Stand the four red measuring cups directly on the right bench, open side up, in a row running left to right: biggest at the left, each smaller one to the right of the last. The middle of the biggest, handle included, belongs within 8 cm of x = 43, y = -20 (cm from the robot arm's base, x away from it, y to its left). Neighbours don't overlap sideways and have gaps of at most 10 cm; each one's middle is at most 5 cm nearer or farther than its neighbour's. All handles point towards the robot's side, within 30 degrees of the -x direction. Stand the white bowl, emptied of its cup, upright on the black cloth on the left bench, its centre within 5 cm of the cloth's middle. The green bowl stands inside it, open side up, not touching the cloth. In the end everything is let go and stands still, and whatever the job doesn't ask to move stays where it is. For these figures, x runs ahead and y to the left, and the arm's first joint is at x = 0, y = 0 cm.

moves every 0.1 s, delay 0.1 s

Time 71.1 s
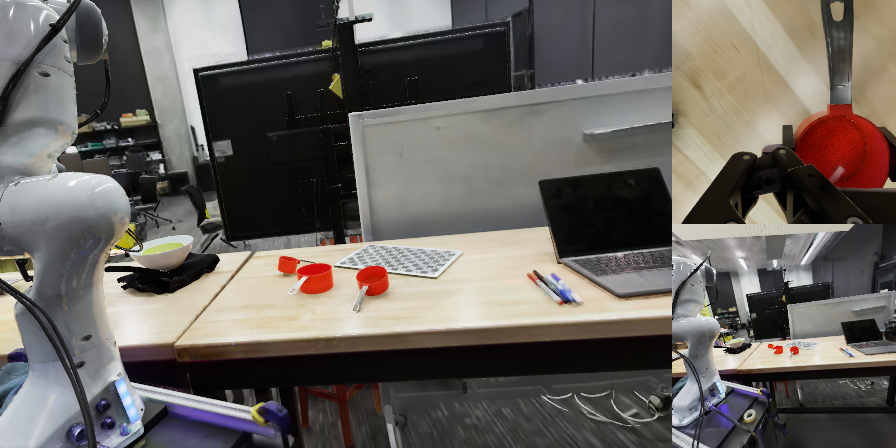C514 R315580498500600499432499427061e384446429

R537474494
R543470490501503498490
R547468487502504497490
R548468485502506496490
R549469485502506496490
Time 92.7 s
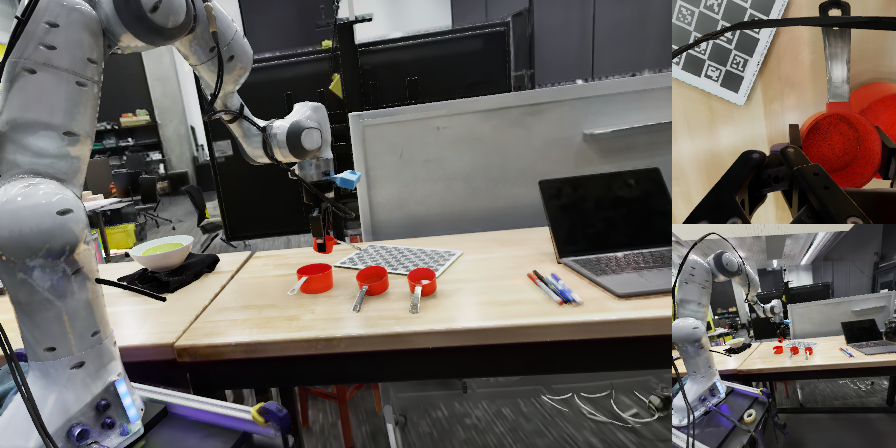C514 R483576507499600499482499402052e426450423

R537499478500529499490
R539498480500529499490
R540499481500528499490
R540499481499528499490
R540501481499528499490
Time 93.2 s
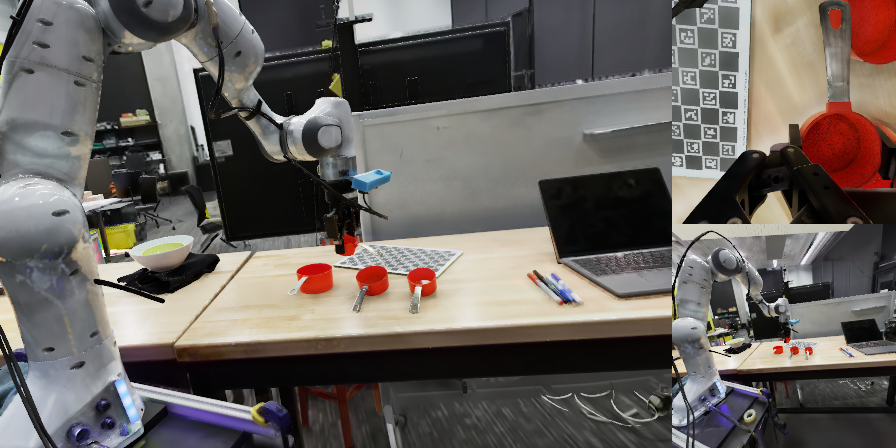C514 R498576495499600500447499415052e429450420

R540502482499528500490
R541504482499528501490
R542505482499529501490
R542505481498529501490
R542506481498528501490
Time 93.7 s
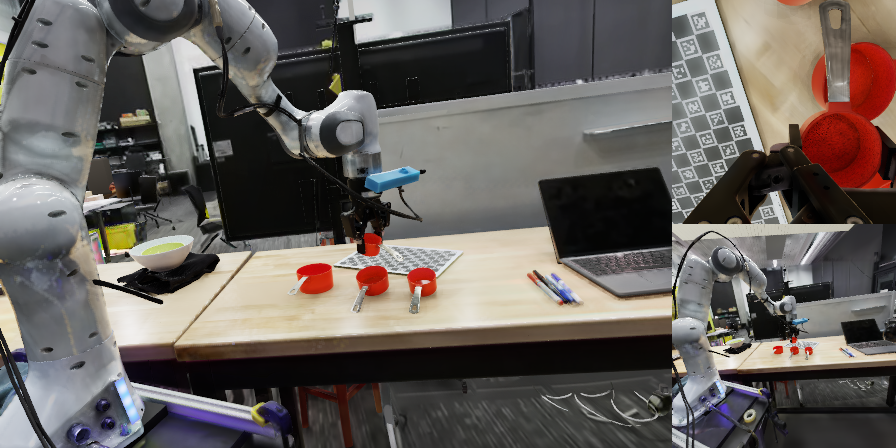C514 R512575486500600501421500438052e432451419

R542505482498528501490
R543505482499528501490
R543505482499528501490
R543506481498528501490
R543506481498528502490
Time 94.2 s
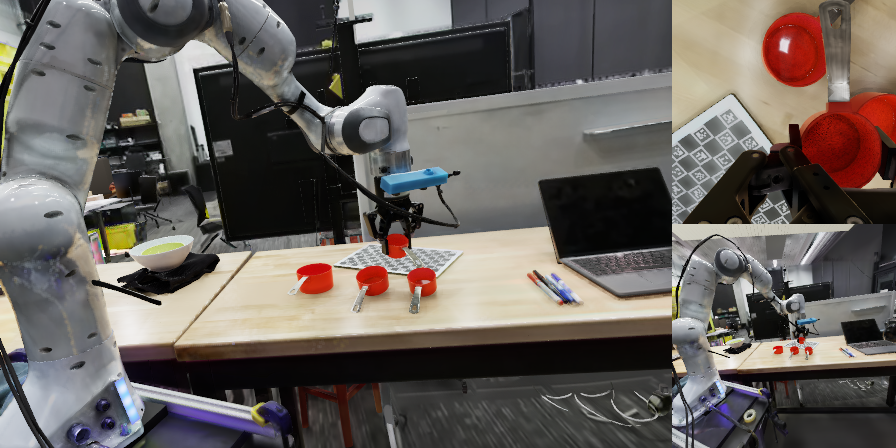C514 R526574477500600501405500468052e437454418

R543506482498528502490
R544506482498529501490
R545507481498529501490
R545507481498528501490
R545509481498528501490
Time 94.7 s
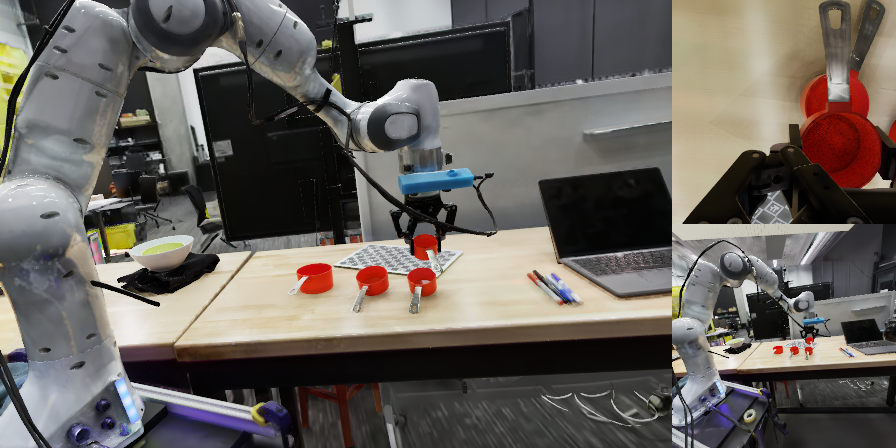C514 R540574468499600501400499502052e443459418

R545510481498528501490
R543517482498525501490
R542523483498523501490
R532533488498516501490
R524537494498510501490
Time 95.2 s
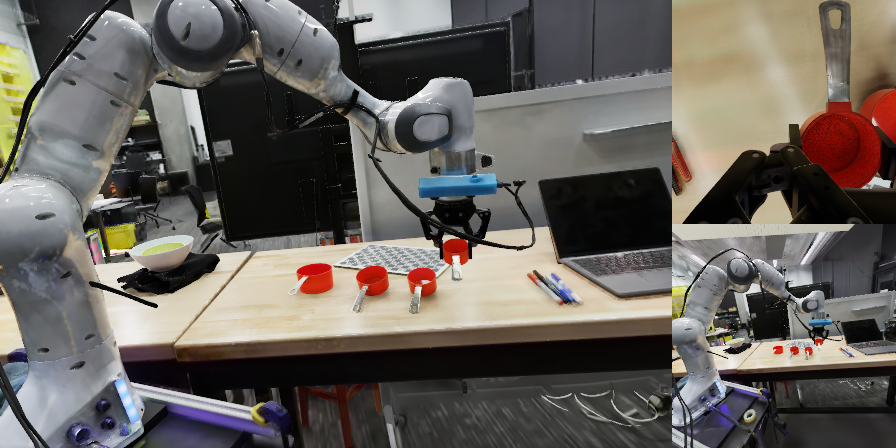C514 R554577459499600502405499532052e450466418

R516537499498506501490
R513527502498504500490
R511522503498503499490
R510519503498503499490
R509518503499503499490
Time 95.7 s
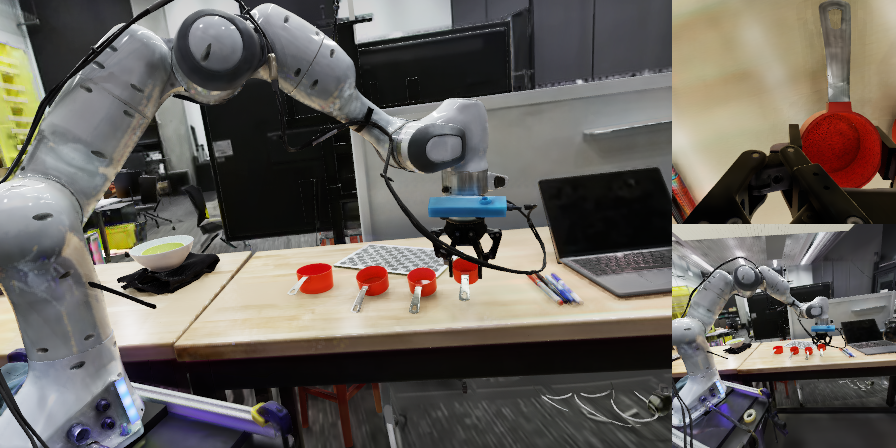C514 R557586457497600501407497536052e455472419

R509518503499503499490
R509519503499503499490
R509518502499502498490
R509518502499502498490
R508517502
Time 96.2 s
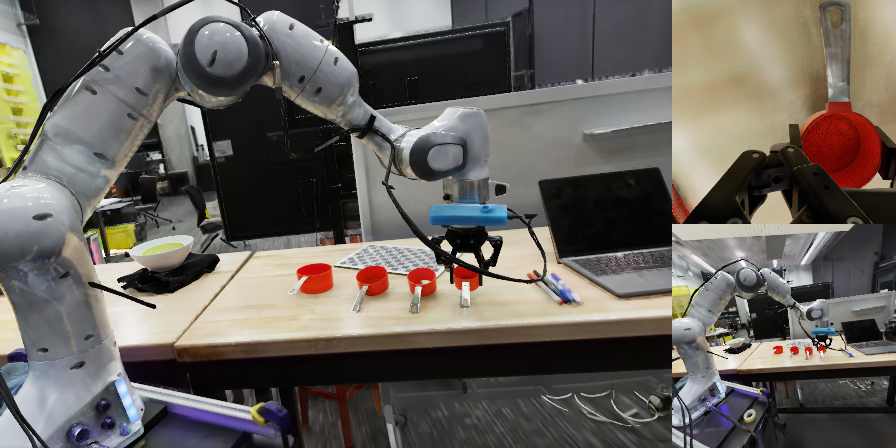C514 R557590457497600502407497537052e456474420

R507514502499502499516
R507511502499502499516
R507509503499502499516
R508508503499502499509
R508508503
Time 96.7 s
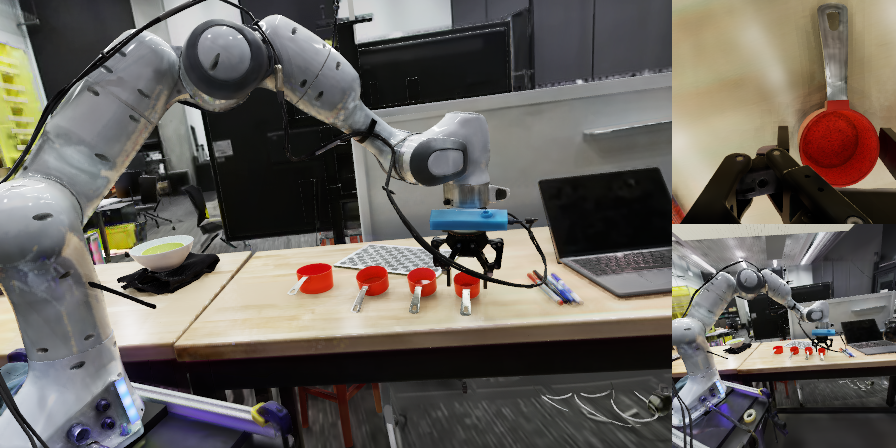C514 R557592457497600501407497537068e457475420

R506508502
R505506501
R503504501
hold
hold
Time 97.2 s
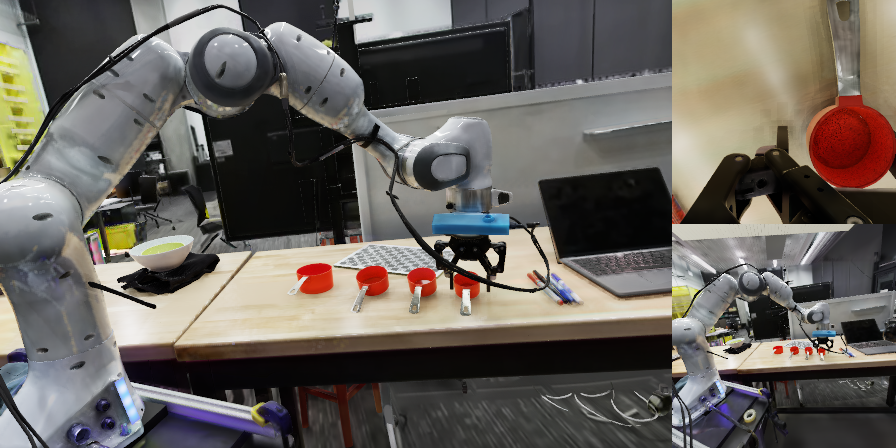C514 R559594458498600501408497539068e458478421

R499498499
R499498499
R498498498
R498499498
R498499498
R498499498
R498499499
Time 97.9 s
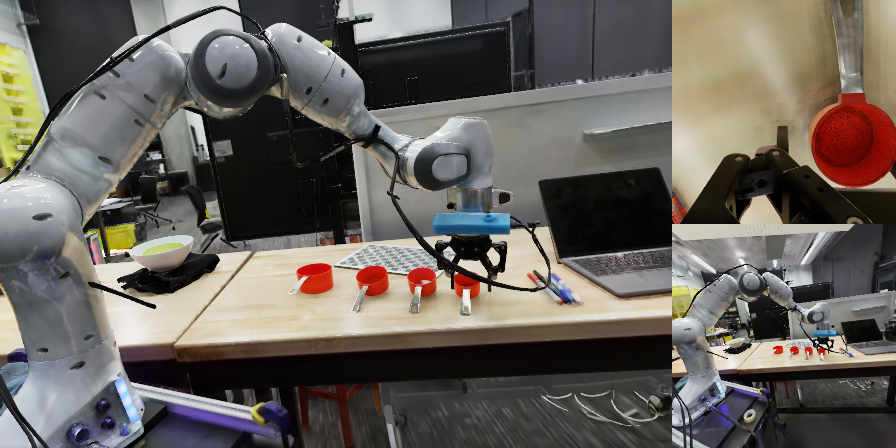C514 R560594458498600501408498539068e458478421

R498499499
R498499499
R498499500
R498499499
R498499499
R498499499
R498499499
R498490499
R498482499
R497471499
R496464498
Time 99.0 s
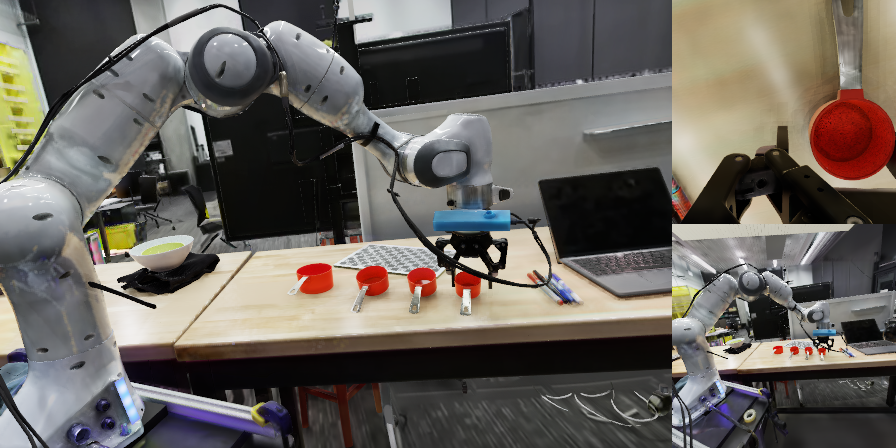C514 R560592458499600501408499539068e457477421

R495460496499500501520
R494459495499500501520
R494459493499500501517
R493460492499500501508
R492461491
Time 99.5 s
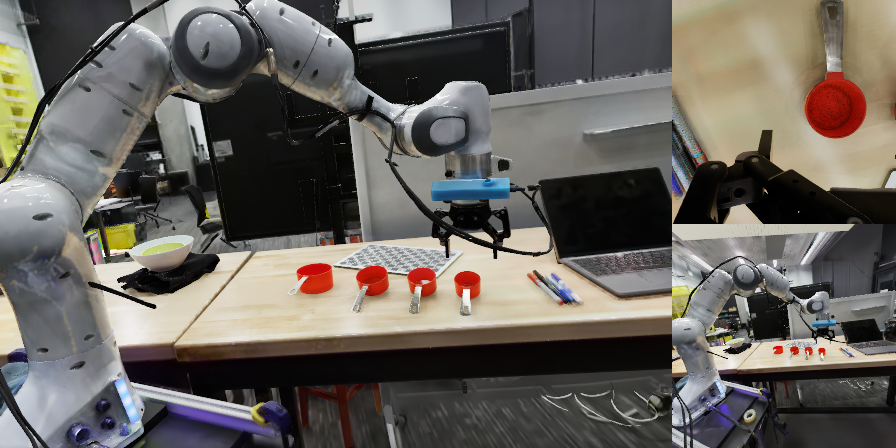C514 R560577458499600501408499539089e454471419

R492462491
R493475493
R494487495
R494497497
R495503498
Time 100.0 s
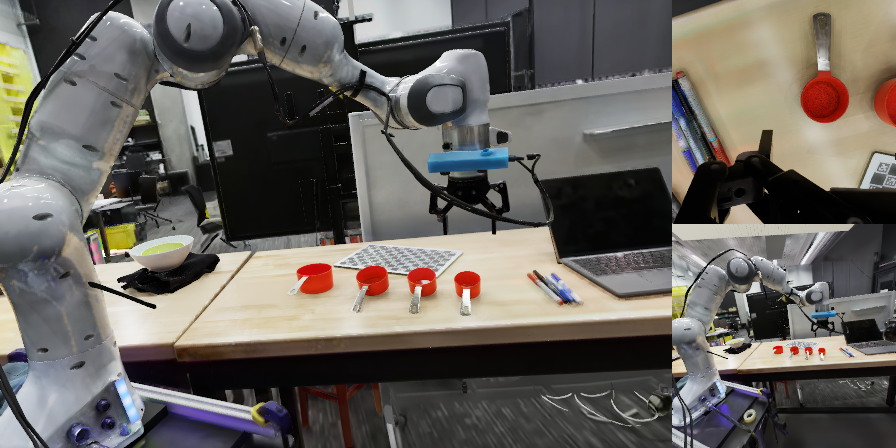C514 R559565456500600501408499539088e450465417

R496504498
R498502499
hold
hold
hold
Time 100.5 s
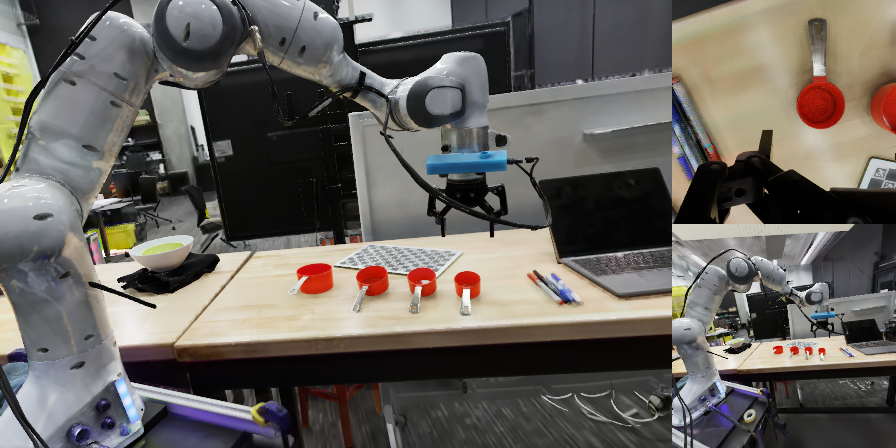C514 R558566455498600500408498539088e450465417

hold
hold
hold
hold
hold
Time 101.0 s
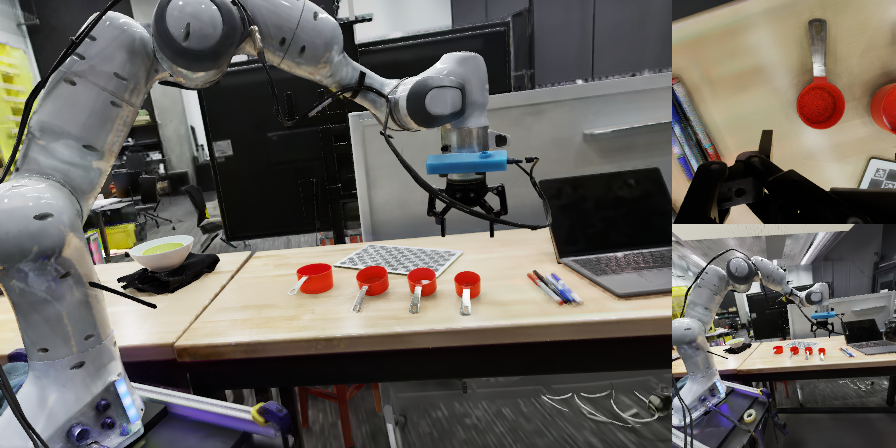C514 R558566455498600500408499539088e450465417

hold
hold
hold
hold
hold
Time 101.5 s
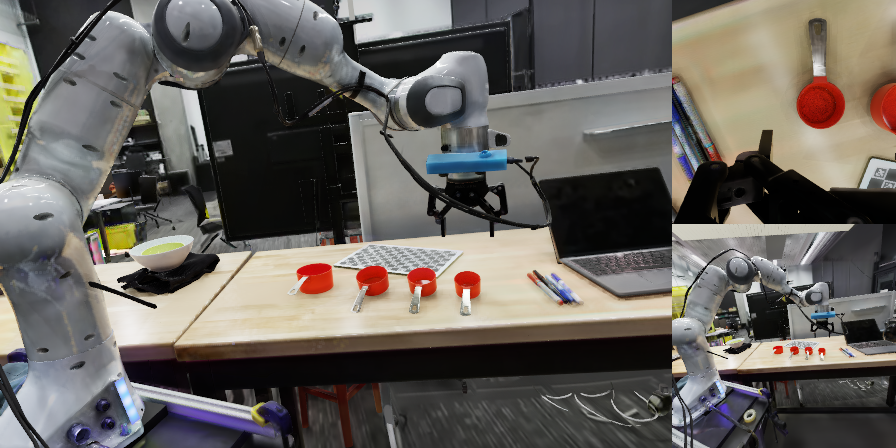C514 R558566455498600500408499539088e450465417

hold
hold
hold
hold
hold
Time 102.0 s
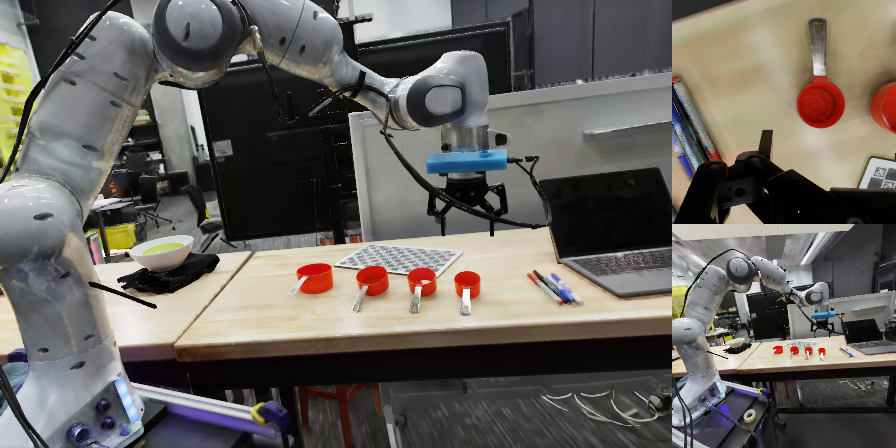C514 R558565455498600500408499539088e450465417

done
